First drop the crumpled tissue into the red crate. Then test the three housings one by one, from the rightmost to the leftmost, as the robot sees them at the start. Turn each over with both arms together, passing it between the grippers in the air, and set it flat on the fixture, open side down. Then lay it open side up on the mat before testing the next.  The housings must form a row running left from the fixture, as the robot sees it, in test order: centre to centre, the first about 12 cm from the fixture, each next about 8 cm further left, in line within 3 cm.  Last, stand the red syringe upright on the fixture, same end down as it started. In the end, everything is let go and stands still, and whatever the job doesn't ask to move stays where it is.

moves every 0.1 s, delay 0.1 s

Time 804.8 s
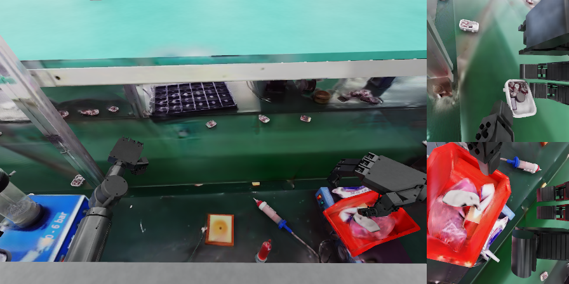C548 R601639323483598493518496402076e649542291 L414675377474596493462497592033e425624255 E500548

R409504514477512527500e471525527
R402500505474512529500e470529525
R399493498470512531500e468531522
R399487489466512533500e468533518
R403480485464512533500e469535514
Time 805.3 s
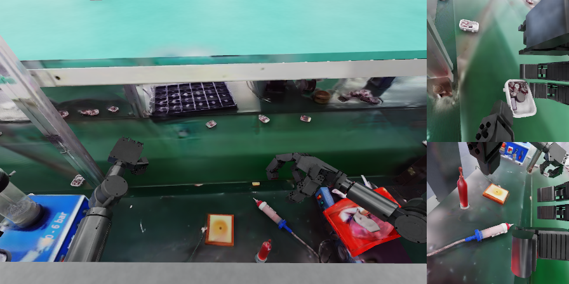C548 R549637327431562462509455411076e633556303 L414675377474596493462497592033e425624255 E500548

R412475480463511531500e470534510
R422471479463510529500e472532506
R433469480465508527500e474530503
R447471483468507523500e478526501
R459474486473505519500e482521499
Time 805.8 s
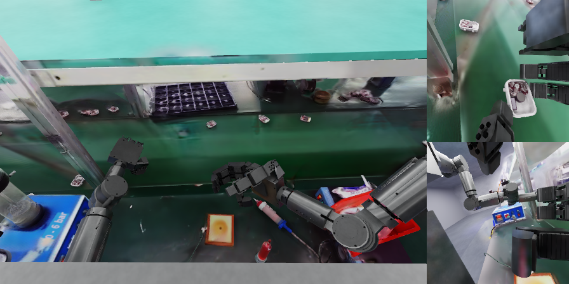C548 R504620317409479464536416459076e618573308 L414675377474596493462497592033e425624255 E500548

R472480490481504514500e487516499
R484488494489502508500e492509499
R495497498496500502500e498503500
hold
hold
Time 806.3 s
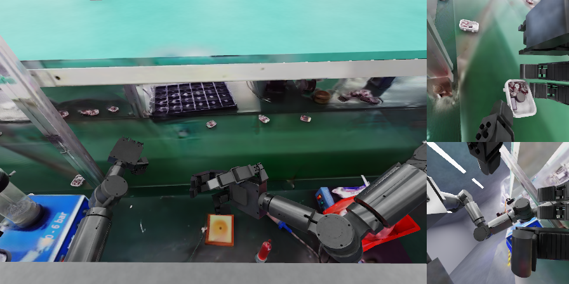C548 R496614314412461473546415473076e613578307 L414675377474596493462497592033e425625254 E500548

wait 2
L502496501501500500500e499501498
L509485502505502499500e496503493
L520471501510504497500e490506484
L535460497514506493500e487507478
L549452489516509490500e482508472
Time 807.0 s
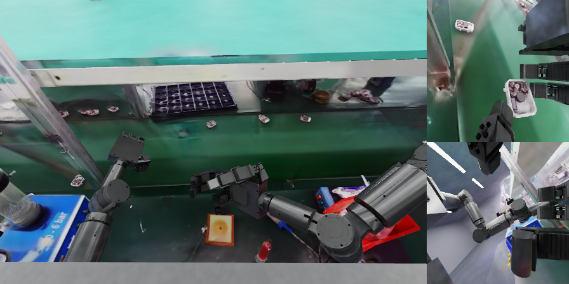C548 R496614314412461473546415473077e613578307 L421666377479598504465488593033e422626250 E500548

L563446476515512485500e479507467
L571443462514514480500e476505464
L578441446511516475500e471503462
L576443433507517473500e473500463
L570445424502518470500e473497464
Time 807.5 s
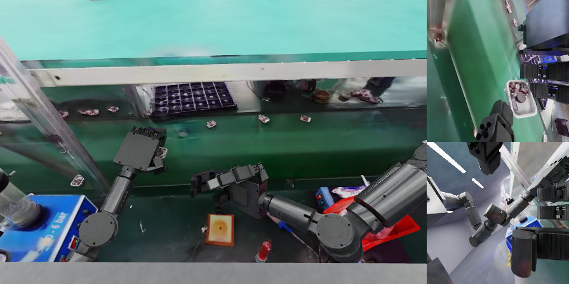C548 R496614314412461473546415474077e613578308 L461631353525592530483474595033e409628231 E500548

L557448423499516473500e474495468
L542452428495514474500e477493472
L530458438494513477500e480493477
L519469453494510482500e485494484
L509483474496505490500e492496491
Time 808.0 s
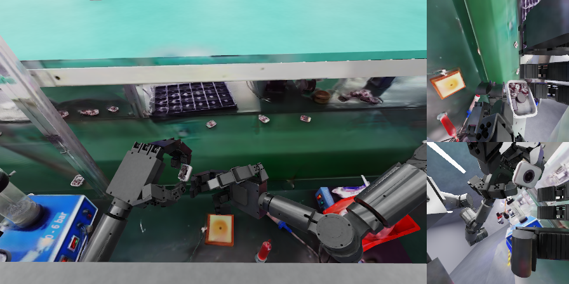C548 R496614314412461473546415474077e613578308 L482607318567573513498484599033e398626217 E500548

L504494491499502496500e497499497
hold
hold
hold
hold
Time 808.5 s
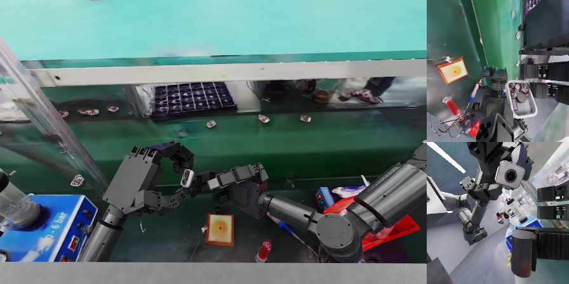C548 R496614314412461473546415474077e613579307 L483605316570570512499485599033e395625216 E500548

R500502500500501500495 L501504500
R500504500500502499495 L502508500
R500505500499503498500 L502508500
R500504500 L502506500
R500504500500501499500 L502506500
R501504500500502499500 L502506501
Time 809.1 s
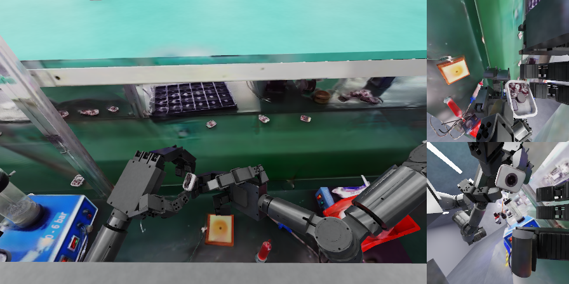C548 R496616314411462476544414473072e612580307 L484609315571570511499486599033e393625218 E500548

R501503500 L502505501
R500503500500501499500 L502504500
R500503500499501498500 L501504500
R500502500 L501503500
R500502500 L501503500
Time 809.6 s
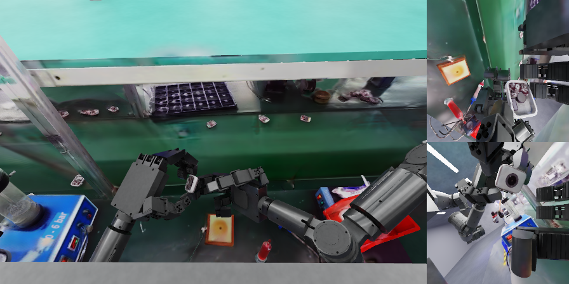C548 R496618314409464479541413473072e610581307 L485612315570570511499486599033e392626220 E500548

R499501500
R498499500
R497498500
R498499500
R498499500
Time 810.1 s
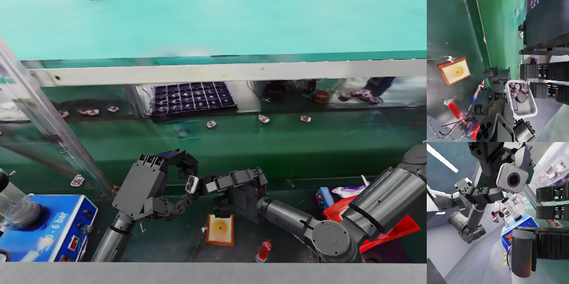C548 R495617314409464479541413473072e609581307 L485612315570570511499486599033e392626221 E500548

R498499500
R498499500
R498499501
R498499500
R498499500
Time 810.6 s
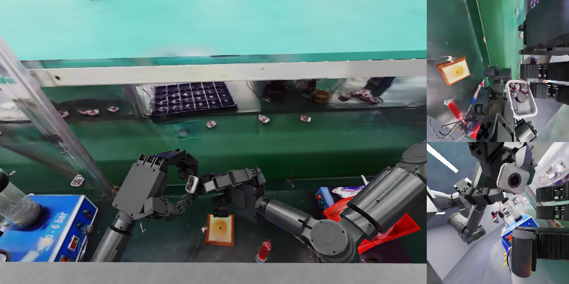C548 R494617314409464479541413473072e609580308 L485612315570570511499486599033e392626221 E500548

R498499500
R498499500
hold
hold
hold
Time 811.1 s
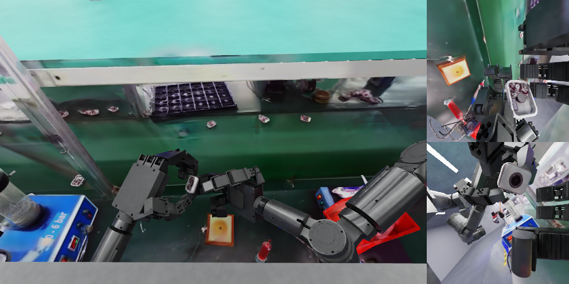C548 R493616314409464479541413473072e607580308 L485612315570570511499486599033e392626221 E500548

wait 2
R494497500500501500500
R489495499
R491496499
R493496500
R492495500
R494497499
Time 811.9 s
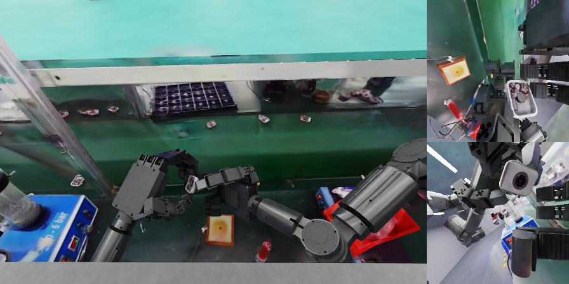C548 R489614314409464479540413473072e604580308 L485612315570570511499486599033e392626221 E500548

R498500499500501500461
R500500500500501500461
hold
hold
hold
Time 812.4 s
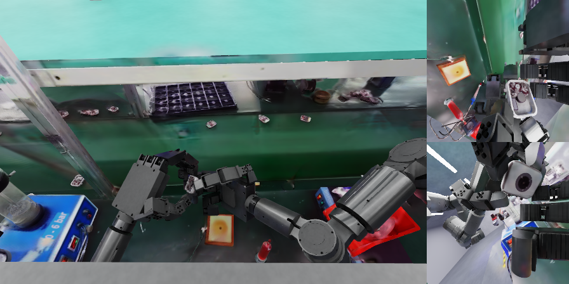C548 R488613314409464480540413472039e602580308 L485612315570570511499486599033e392626221 E500548

hold
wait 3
L500500500500500500540
L500500500500500500540
R500501500500500500505 L500500500500500500519
L500501500500500500508
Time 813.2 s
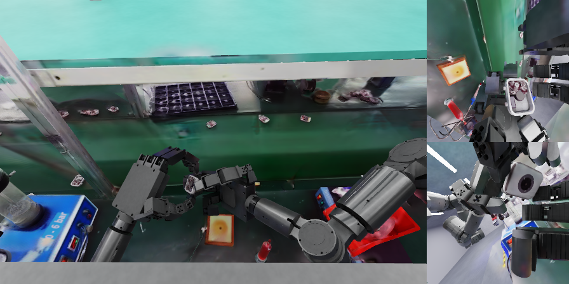C548 R488613314409464480540413472037e602580308 L485612315570570511499486599066e392626221 E500548

hold
hold
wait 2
R504502500 L499499500
R507503500 L498498500
R507503500 L498497500
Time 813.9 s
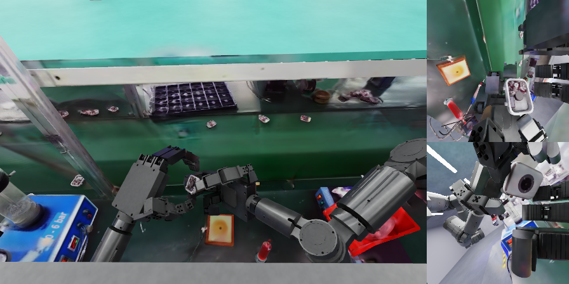C548 R489614314409464480540413472037e603580308 L485612316570570511499485599070e392626221 E500548

R506502500 L498498500
R506503500 L498498500
R505503500 L498498500
R503502500
R503500500 L499498500
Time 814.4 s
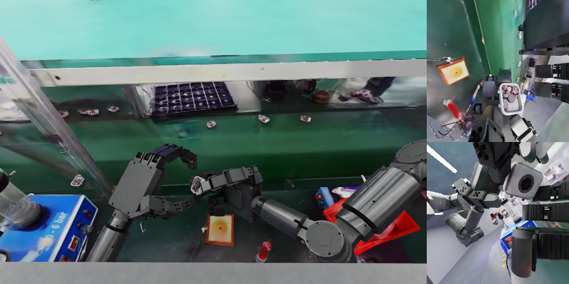C548 R492615314409464480540413472037e606580308 L484610316570570512499485599070e392626220 E500548

R503498500 L499497500
R503498500 L499497499
R503499500 L499497499
R502499500 L500497500
R502499500 L500497500
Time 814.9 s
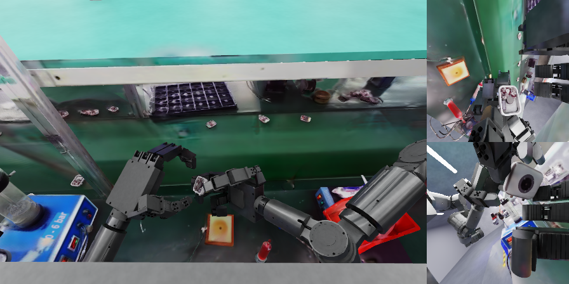C548 R494615314409464480540413472037e607580308 L483609316570570512499485599070e392625219 E500548

R502499500 L500498500
R502499500 L500498500
R502499500 L499498500
L499498500
R501499500 L500498500
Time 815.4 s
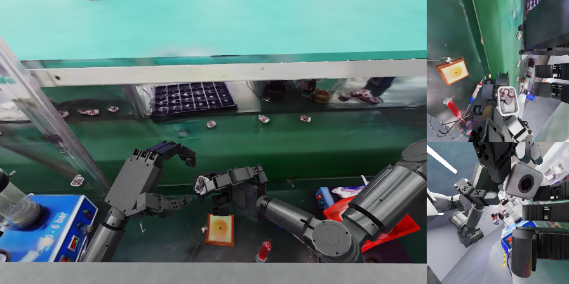C548 R495614314409464480540413472037e608579308 L483607316570570512499485599070e394625217 E500548

R502499500 L500498500
R502499500 L500498500e498501503
R502499500 L500498500e497501504
R502499500 L500498500
R502499500 L499498500
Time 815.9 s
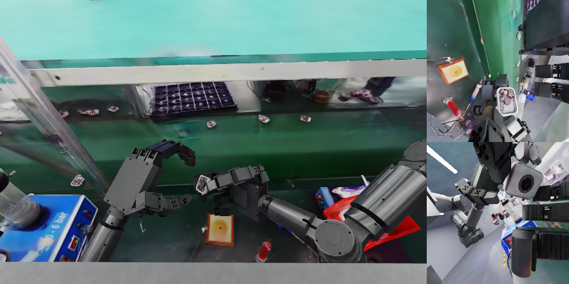C548 R496613314409464480540413472037e609579308 L483606316570570511499485599070e394625217 E500548

hold
hold
hold
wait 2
R499503499502498498500e499499500
R496512494509494494500e494499501
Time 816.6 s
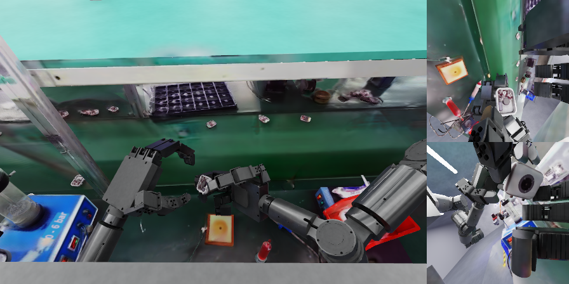C548 R496614314409465479540413471037e608578308 L482605316570570512499485599070e394625217 E500548

R494525487519489489500e487498501
R492536481527483484500e482498501
R494545479535478480500e478497501
R499552479541474478500e475496500
R504556482546471476500e473495499
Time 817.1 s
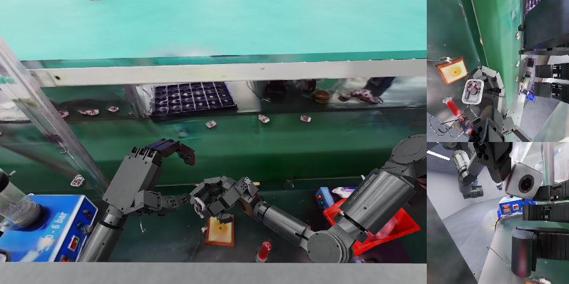C548 R494635304420519442529428436037e599577308 L482605316570570512499485599070e394625217 E500548

R511559488551468475500e471495498
R516556495553466477500e472494497
R519550506553465479500e472494495
R520542516552466480500e475493495
R516530521549467483500e478493495
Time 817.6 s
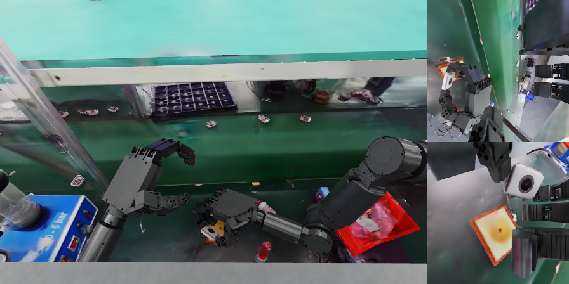C548 R503664305480594473560490421037e586574307 L483605316570570512499485599070e394625217 E500548

R514521523543470486500e481494495
R509512522535474490500e484495495
R505506517525481493500e488497496
R502502510515489496500e494498498
R500501504505496499500e498500499
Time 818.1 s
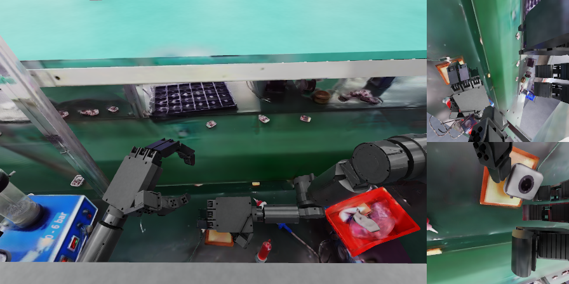C548 R507671315497596527588515455037e578572304 L483605316570570512499485599070e394625217 E500548

hold
hold
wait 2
R501506499
R501512498
R502514498499500501500
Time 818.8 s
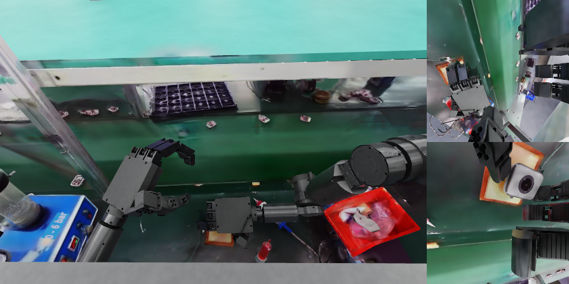C548 R507673315497596528588516456037e578573304 L483605316570570512499485599070e394625217 E500548

R501510499
R501508500
R500508500
R500506499
R500504499
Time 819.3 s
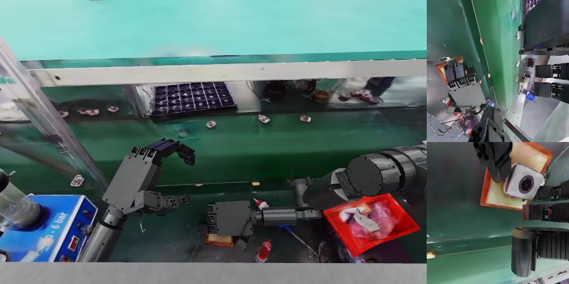C548 R507677315496596527588516456037e578578303 L483605316570570512499485599070e394625217 E500548

hold
hold
R500498500500500500540
R500496500500500500540
R500496501500500500516
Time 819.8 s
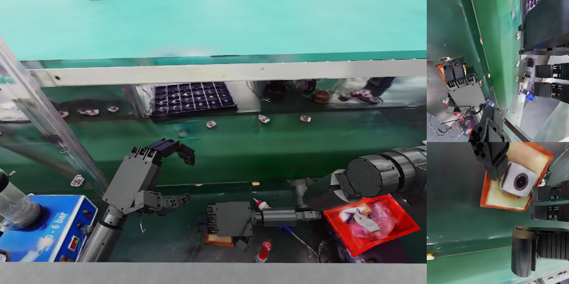C548 R507677315496596527588517456058e578578303 L483605316570570512499485599070e394625217 E500548

R501498500500500500506
R500494501499500499500
R498488501499500497500
R497486502500500496500
R497487502500500497500
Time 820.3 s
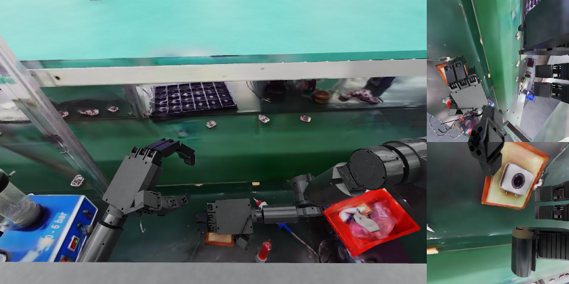C548 R508673315500597526589512456070e577573304 L482605316570570512499485599070e394625217 E500548

R498487503499500497500
R499492502
R499499501
R500503500
R500504500
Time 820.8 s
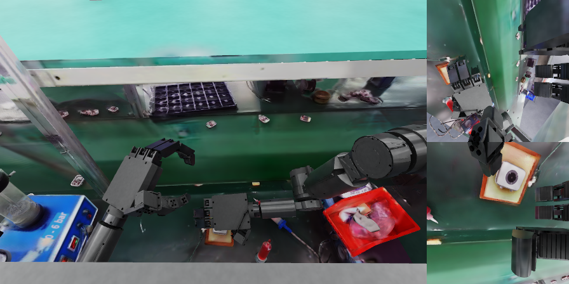C548 R507669315502597525589510455070e575567305 L482605316570570512499485599070e394625217 E500548

R500503500
R500503500
R500503500
R500503500
R500503500
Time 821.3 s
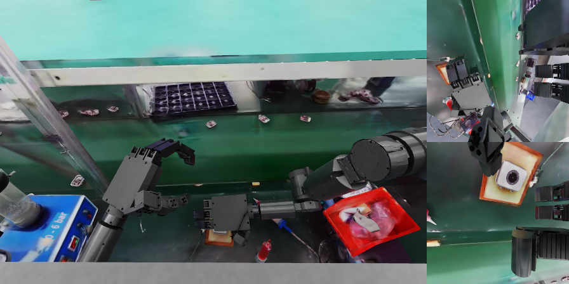C548 R507671315502597525589510455070e575568304 L482605316570570512499485599070e394625217 E500548

R500502500
R500502500
R500503500
R500503500
R500503499
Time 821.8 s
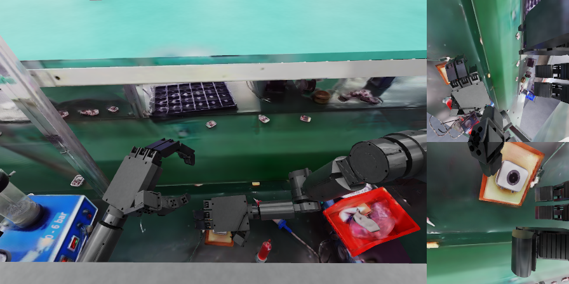C548 R506672315502597525589510455070e575570304 L482605316570570512499485599070e394625217 E500548

R500502500
hold
hold
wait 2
R501507499500502500500
R502512498500504500500
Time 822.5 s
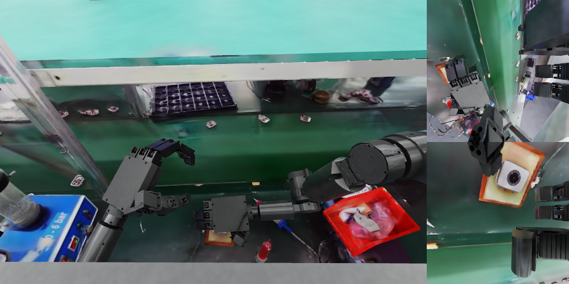C548 R506673315502597525589510455070e575571304 L482605316570570512499485599070e394625217 E500548

R502511498500503500500
R501508499500501500493
R500506500500501500493
R500505500500500500491
R501504502501500500493
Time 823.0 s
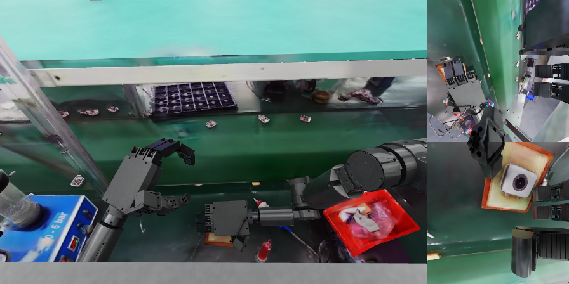C548 R507677314503597524587509452062e576575303 L483605316570570512499485599070e394625217 E500548

R501503501501500500479
R501503503502500500479
hold
R502500502
R501498501
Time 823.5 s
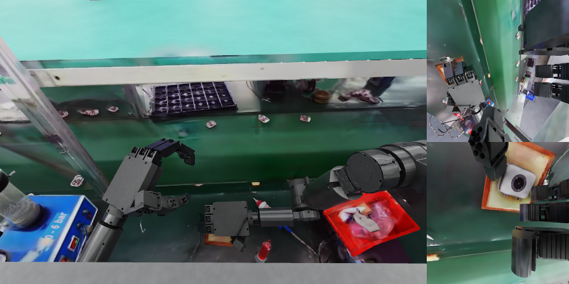C548 R507678314503597525587510452039e576575303 L482605316570570512499485599070e394625217 E500548

R500497501
R500492501
R500488500
R500486501
R500486501
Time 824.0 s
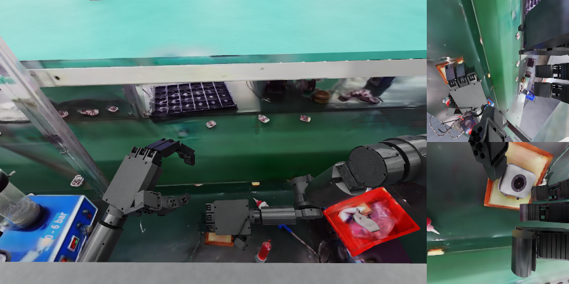C548 R508674314504597525587509452039e576571304 L482605316570570512499485599070e394625217 E500548

R500486501
R500487500
R499493500
R500498501
hold
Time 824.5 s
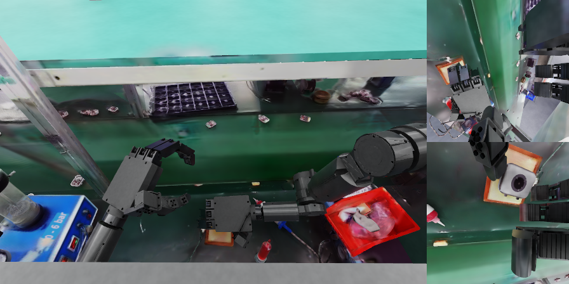C548 R508669314504597525587509452039e576566305 L482605316570570512499485599070e394625217 E500548

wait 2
R500500499498502500500e501500500
R500499497492507501500e503499501
R500497494484513503500e506498503
R500495491477518504500e510498504
R498491489471522505500e513497505
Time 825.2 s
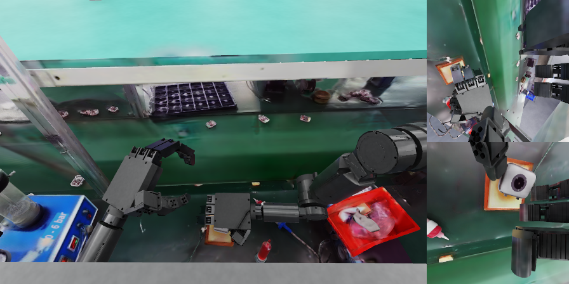C548 R508667311502600502577499436039e579565306 L482605316570570512499485599070e394625217 E500548

R496486487466526508500e516496506
R492480487462529510500e518496506
R488472489458530512500e519495506
R487465493457531515500e521494506
R486459498457532517500e522495505
